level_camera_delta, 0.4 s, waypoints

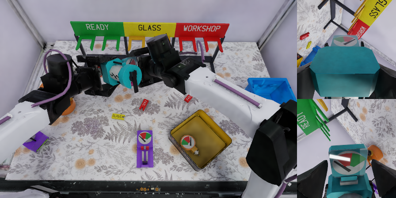R -53 502 425, -46 60 65, 16 78 -60, 73. L -115 484 388, 49 44 75, -12 -82 56, 82. Camera 708, 0 87 50, 100 -1 0

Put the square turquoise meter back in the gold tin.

R501498500500500501460 L500500500500500500459
